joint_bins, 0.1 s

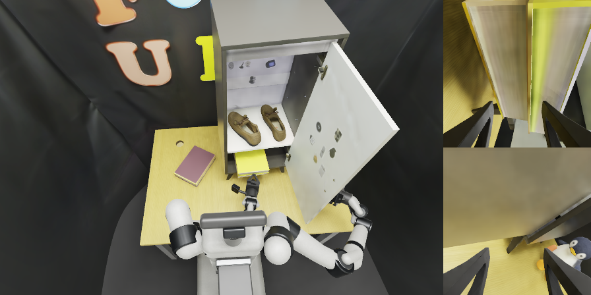R joints 48 67 45 -82 61 -64 -87, 272 -461 271, 61 75 -26, 69 -34 64, 53. L joints 3 5 -74 -89 96 -59 1, 393 -150 173, 95 -22 -20, 20 -5 98, 47. Camera -195 23 1364, 56 0 -83, -4 -100 -3

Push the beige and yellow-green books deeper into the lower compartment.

128 128 128 128 128 128 128 153 127 127 130 130 129 130 127 134
